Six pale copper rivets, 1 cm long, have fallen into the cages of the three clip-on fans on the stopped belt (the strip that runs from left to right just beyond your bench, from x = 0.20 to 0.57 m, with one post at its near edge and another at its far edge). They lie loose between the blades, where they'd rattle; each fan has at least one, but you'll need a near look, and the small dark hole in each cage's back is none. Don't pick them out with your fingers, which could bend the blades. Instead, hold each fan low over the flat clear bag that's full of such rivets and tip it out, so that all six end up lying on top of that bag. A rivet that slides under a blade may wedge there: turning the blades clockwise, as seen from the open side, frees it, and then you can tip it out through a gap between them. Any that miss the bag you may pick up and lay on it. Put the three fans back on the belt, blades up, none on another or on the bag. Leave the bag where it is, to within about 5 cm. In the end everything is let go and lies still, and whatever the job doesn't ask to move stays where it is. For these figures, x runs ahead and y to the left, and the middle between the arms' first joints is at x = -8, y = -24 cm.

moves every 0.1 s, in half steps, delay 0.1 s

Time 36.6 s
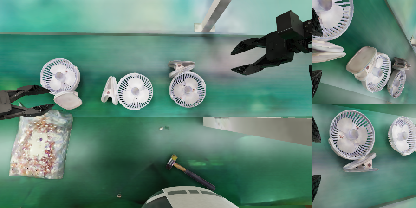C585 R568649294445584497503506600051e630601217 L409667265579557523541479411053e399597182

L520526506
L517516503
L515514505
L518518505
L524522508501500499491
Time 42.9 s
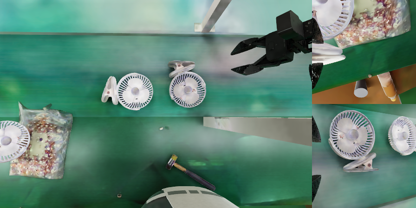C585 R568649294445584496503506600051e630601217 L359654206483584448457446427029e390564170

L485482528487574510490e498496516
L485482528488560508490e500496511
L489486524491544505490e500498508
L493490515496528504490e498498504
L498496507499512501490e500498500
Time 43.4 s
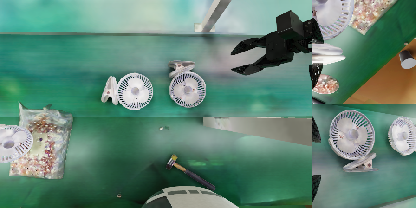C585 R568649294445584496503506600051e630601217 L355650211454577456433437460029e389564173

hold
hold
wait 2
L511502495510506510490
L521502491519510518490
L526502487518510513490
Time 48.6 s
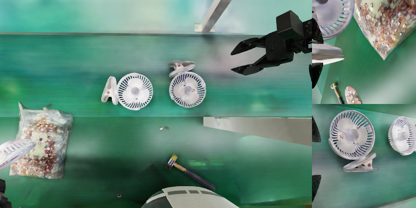C585 R568649294445584496503506600051e630601217 L368651194435568533436474428029e405529143

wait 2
L497498503500498500490e500502497
L491502505500492500490e500510492
L484508512500484500490e499524482
L481512521500478497490e499536473
L486512532502474496490e498546469
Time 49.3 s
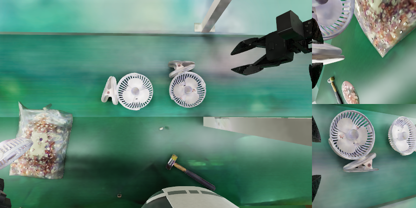C585 R568649294445584496503506600051e630601217 L365653194433570525444474421029e405533140

L495508544503472492490e499556467
L511508555502472484490e499564467
L526498569503476480490e501570469
L543486580505482476490e501576475
L557474586508488473490e502578479
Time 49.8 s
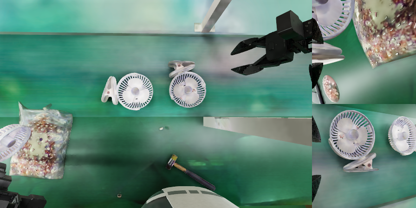C585 R568649294445584496503506600051e630601217 L370655205441580507461479410029e405548134

L565458592508496473490e500580486
L570446588508502473490e500580494
L567434585511510476490e501576499
L563428575512514481490e501568504
L553428562512516486490e501560507
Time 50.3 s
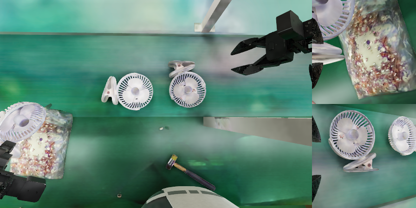C585 R568649294445584496503506600051e630601217 L388644223461592512455492411029e405566132

L544436549510516490490e501548510
L530450535510512493490e500536508
L518468522507508496490e500522506
L505484509e498510504
L501494504
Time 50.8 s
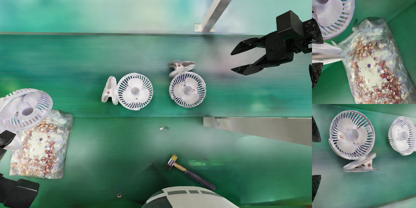C585 R568649294445584496503506600051e630601217 L395633230468593520447500415029e406575133

hold
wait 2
L504504504502498496490e498504504
L515516516503492483490e497516508
L530532532508482465490e497534517
L544544552514474448490e498550524
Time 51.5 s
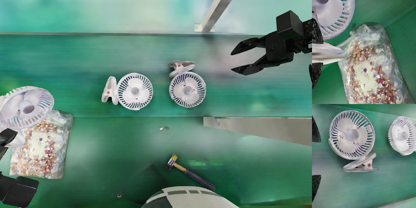C585 R568649294445584496503506600051e630601217 L399636233479595521453509412029e405579135

L553550568517466437490e499560534
L560550584515462428490e499568545
L565548598512458423490e497572558
L563546611509454420490e498572568
L561546613502452421490e501568576
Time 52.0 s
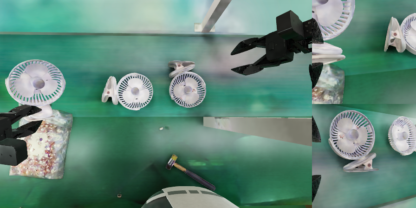C585 R568649294445584496503506600051e630601217 L414648255531588535504536407029e405594147

L556546612495454425490e502560584
L551546609489456430490e502550586
L545548600483460436490e502540586
L540548589479464446490e503530585
L532546577477468456490e502520578
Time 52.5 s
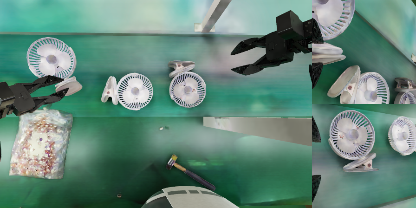C585 R568649294445584496503506600051e630601217 L426661280562564546556506417029e406606166

L527542563478474465490e501512568
L519536546481480474490e501506557
L513526531485486481490e502502542
L508514520490492490490e501500527
L504502510e500498511
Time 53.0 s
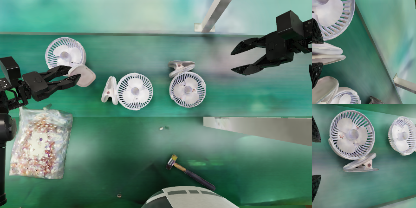C585 R568649294445584496503506600051e630601217 L430669291567557548568480429029e406608178

L501496504
L499496501
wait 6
L501512501
L500524503
L501532501
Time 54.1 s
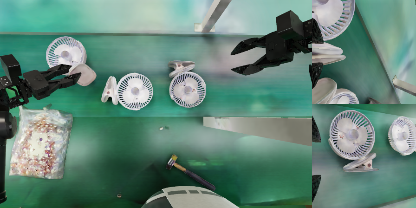C585 R568649294445584496503506600051e630601217 L430670291567557548568480429029e407609180

L503526500
L504520499
L501514499
L503510497
L501506499500500500516
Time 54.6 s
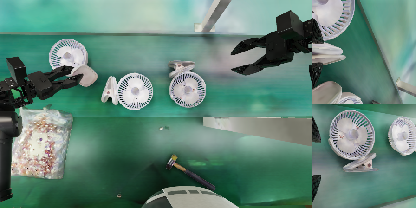C585 R568649294445584496503506600051e630601217 L430674292567557548568480429029e408610181

L503504500500500500516
L501504499499500499515
L503504497499500499507
L502506496
L502506496
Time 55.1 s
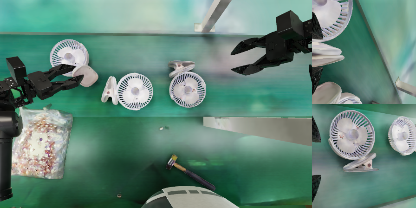C585 R568649294445584496503506600051e630601217 L430674292567556548568480429043e408610181

L500504497
hold
L490470493500500500506
L481438485500500500506
L478422488501502501509
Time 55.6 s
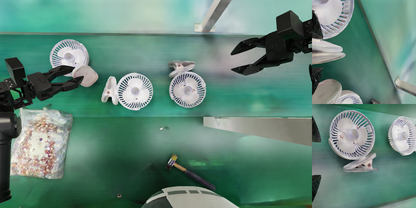C585 R568649294445584496503506600051e630601217 L429669290568556548568479430047e407608180

L485428490501504501507
L534430501501520501505
L576426511501534501500
L593428520501538501500
L586436518501536501500
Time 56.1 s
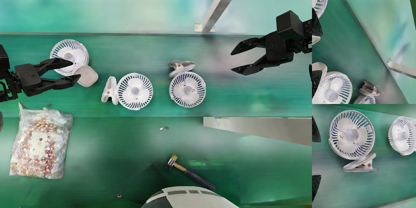C585 R568649294445584496503506600051e630601217 L439652290575556534553479418054e402602184

L584442516501534501500
L584442516501534501500
L551464513503520500500
L517484509503506500500
hold
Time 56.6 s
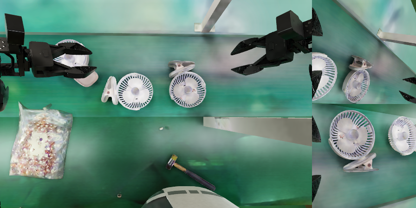C585 R568649294445584496503506600051e630601217 L454642293581556518535480408054e403600196

hold
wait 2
L510512505e507508507
L543544517499506501500e530530526
L597578530500514503500e562556554
L657594535501524504500e591566579
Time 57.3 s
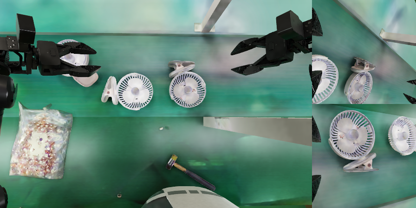C585 R568649294445584496503506600051e630601217 L462651296580559515532481407054e410604203

L703588537505532509500e615560595
L725566532509540516500e627542603
L720538523514542517500e626520598
L682514515516538517500e607502578
L613504506512526513500e568496549
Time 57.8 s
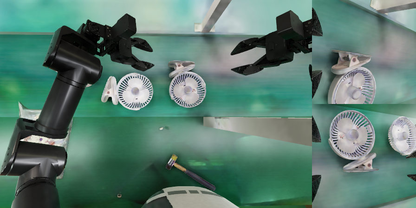C585 R568649294445584496503506600051e630601217 L510666304572570498504493400054e434614222

L548498501504512504500e529496522
L508500500
hold
hold
hold
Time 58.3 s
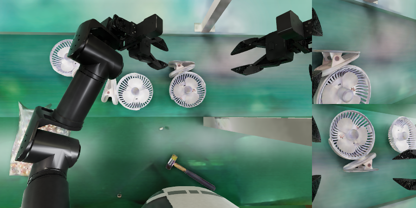C585 R568649294445584496503506600051e630601217 L516666304570571495499494400054e441613227

L506510500500500500485
L510522502500500500485
L511530500500500500487
L511530500500498500495
L511532500
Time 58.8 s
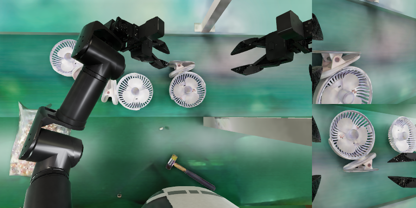C585 R568649294445584496503506600051e630601217 L518671304570571496500495400039e443614227

L510532499
L510530499
L511530500
L508522500
L508522500
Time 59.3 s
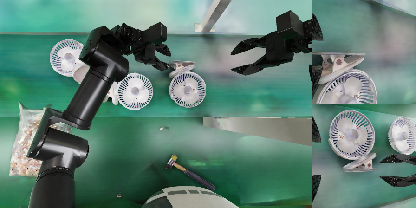C585 R568649294445584496503506600051e630601217 L520678304570571496500494400039e446615227

L508524503
L511528500501500499493
L511526500500500500493
L511526497500500500490
L511522500500500500494
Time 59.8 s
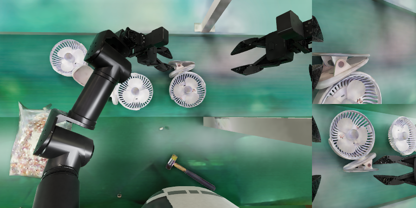C585 R568649294445584496503506600051e630601217 L523684304571571496500495400033e449615228

L506512500500500500468
L503504500500500500470e494496503
L501500501501500501479
L496502501
L496502501501498501495
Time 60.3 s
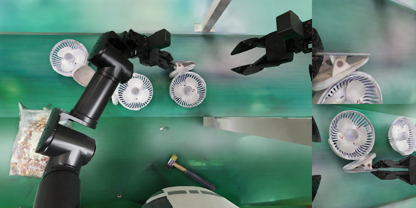C585 R568649294445584496503506600051e630601217 L524685304570571495499495400005e450615228

L496502501500498500495
L496476501
L497450503
L499442501
L499452499503504497495
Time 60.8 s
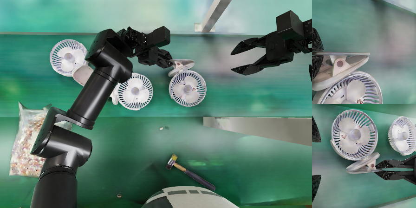C585 R568649294445584496503506600051e630601217 L522679304570571496500494400005e445614227

L462442483501508499495
L429424471500512497495
L409418471501512499495
L407420469501512499495
L422428470501512499495
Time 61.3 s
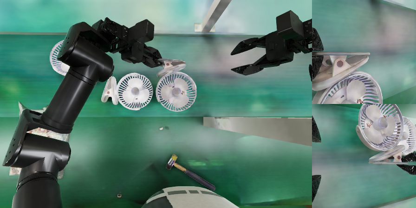C585 R568649294445584496503506600051e630601217 L506663298570571490491494401005e432611224

L430438475503510500495
L437444474500510500495
L437444474500510500495
L462464486501506499495
L490482495e483484500
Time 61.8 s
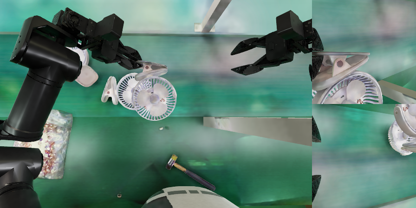C585 R568649294445584496503506600051e630601217 L489650293568572486484495401005e421605220

L506494495e493490504
L503496497
L503496497
L503496497
L503496497
L503498497
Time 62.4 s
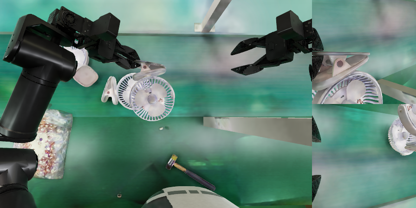C585 R568649294445584496503506600051e630601217 L490650292569571485484495401005e419604219

hold
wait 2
L482504498e493500493
L430512490504498504495e470498468
L356522476510496513495e442490436
L297522458514498523495e423476410
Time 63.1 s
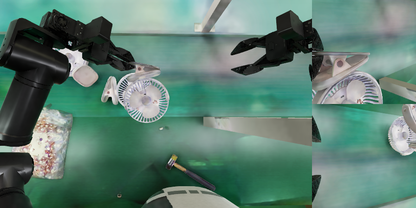C585 R568649294445584496503506600051e630601217 L477652290566574487483498401005e413601213

L268512438515502533495e416456400
L262494426514508541495e419434400
L279472423511516547495e430420415
L315456433509522547495e447416438
L366454448506522541495e463426458
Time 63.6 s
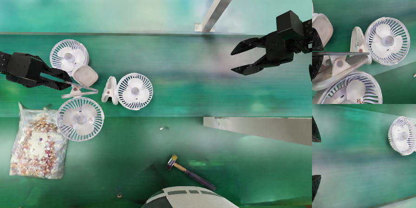C585 R568649294445584496503506600051e630601217 L423649273535593491471502404005e397589193

L420468468502514526495e479452475
L468486486501506510495e492480491
L492498497
hold
hold
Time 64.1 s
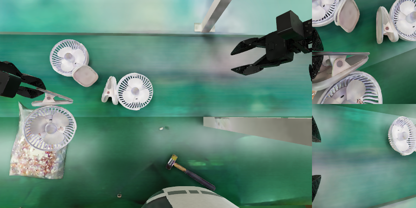C585 R568649294445584496503506600051e630601217 L413645268524596490465500406005e393582189

hold
L490504501503502503495e501504499
L469514502507506510495e503516492
L439528497511510517495e508528482
L409540482512514524495e509538469
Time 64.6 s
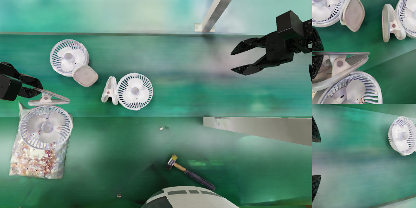C585 R568649294445584496503506600051e630601217 L406647269516599494460501408005e394584186

L384548461509512530495e511540459
L373550439502510531495e511538451
L376546422498506530495e511532451
L395536421495502524495e510522455
L434522442494500514495e507512469
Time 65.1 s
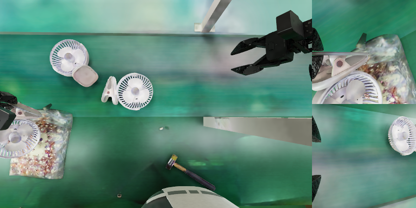C585 R568649294445584496503506600051e630601217 L377658254488599496451491413005e396592178

L472508474e503504489
L493502493
hold
L497502497
L497502497
hold
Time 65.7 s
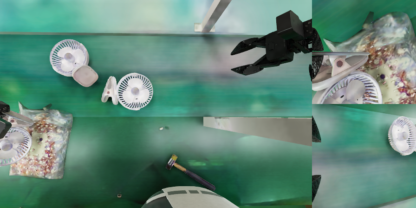C585 R568649294445584496503506600051e630601217 L373659251486599494452488413005e397594173

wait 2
L509498495508500514495
L519494491516498526495
L527494494514500517495e514512442
L524490494514500520495e509498445
L517486489515500530495
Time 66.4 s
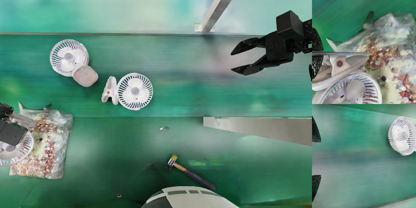C585 R568649294445584496503506600051e630601217 L375658249469595503456488411005e401599164

L526494489512500519495
L527496491514498520495
L523492492515496530495e520506457
L530500494509500519495e504490469
L529498492508500520495
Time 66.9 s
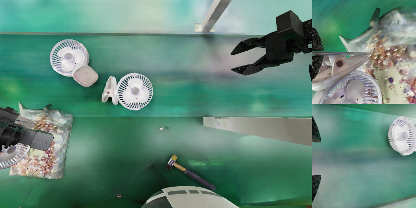C585 R568649294445584496503506600051e630601217 L380657246449585512461489409005e407603154

L524492491512496530495
L531502492507498519495
L531506492508498520495
L524494494513494531495e526524487
L540504490515494530495e539536488
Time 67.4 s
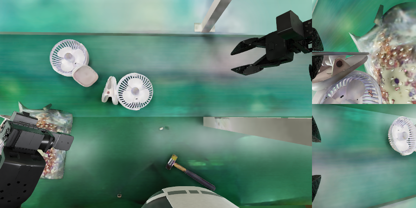C585 R568649294445584496503506600051e630601217 L383654244427567516469488406005e412607150

L537506493515492530495
L536508491515490530495
L531510492513490531495
L533508491518492530495e591558488
L533506491520494530495e602556480
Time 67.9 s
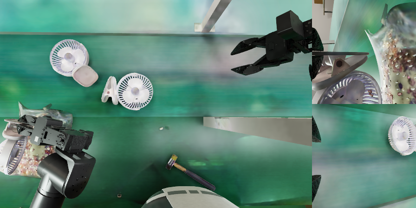C585 R568649294445584496503506600051e630601217 L389652243409537517479495402005e425617149

L534508484522494526495
L531504487523496525495
L520506495514498515495e558520492
L516502493514502509495e550510483
L515488483521504510495
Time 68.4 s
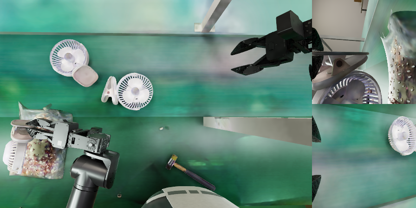C585 R568649294445584496503506600051e630601217 L395652240403516519483510402005e441624144

L518490481522506512495
L516484476524516502495
L512476469526524492495
L508466465526528487495
L507462466526528487495
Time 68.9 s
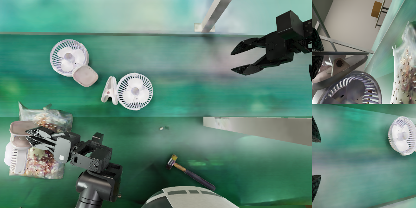C585 R568649294445584496503506600051e630601217 L398647233407512535470532410005e439616135

L492460483509524478495
L477464499491518470495
L473450518487516469495
L471452522484514468495
L480448519487514474496
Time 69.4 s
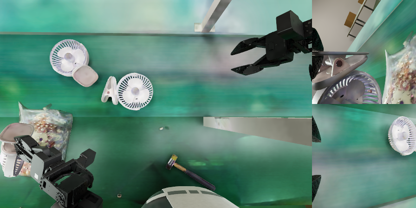C585 R568649294445584496503506600051e630601217 L392641231420539545469537412005e421593127

L490442515488512478495
L494446511488512478495
L495444513488512478495
L497460511493508490495e477424508
L498472513
